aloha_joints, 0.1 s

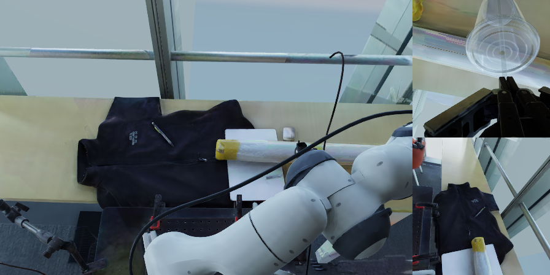R joints -58 59 -3 -66 42 126 -105, 479 -634 183, 48 14 -86, -33 94 -3, 5. Camera -124 -38 1263, 52 3 -85, 5 -100 0
[-1.009, 1.030, -0.061, -1.152, 0.741, 2.192, -1.825, 0.06]

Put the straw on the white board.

[-1.009, 1.000, -0.064, -1.187, 0.738, 2.170, -1.815, 0.00]
